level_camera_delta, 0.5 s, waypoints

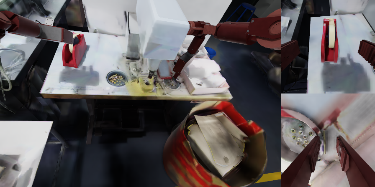R 333 547 571, 0 100 0, 65 0 76, 25. L -279 386 528, 1 65 76, 100 0 -1, 92. Base. Head -17 55. Camera 568, 15 80 58, 98 -19 0

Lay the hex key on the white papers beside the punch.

R501506502500500501493 L500501500501500500501 B500500500 E501500
